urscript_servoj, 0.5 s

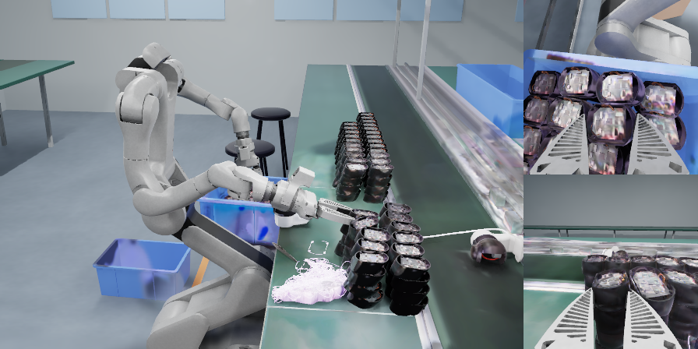R joints -90 2 15 -129 -9 -50 24, 643 -302 118, 95 6 -31, 6 -100 0, 55. L joints 154 64 -40 -118 2 6 -54, 267 383 -100, 19 -29 -94, -98 -12 -17, 84. Camera 530 -1766 776, -10 93 -34, 99 10 0
servoj([-1.5775, 0.0300, 0.2536, -2.2560, -0.1492, -0.8654, 0.4154]) # right
rq_move(138) # right
servoj([2.6842, 1.1168, -0.6952, -2.0600, 0.0316, 0.1052, -0.9361]) # left
rq_move(77) # left

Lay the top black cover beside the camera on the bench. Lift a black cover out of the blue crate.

servoj([-1.5654, 0.0207, 0.2518, -2.2864, -0.1482, -0.9108, 0.4193]) # right
rq_move(148) # right
servoj([2.6985, 1.1025, -0.7337, -2.0841, 0.0279, 0.1139, -0.9620]) # left
rq_move(88) # left
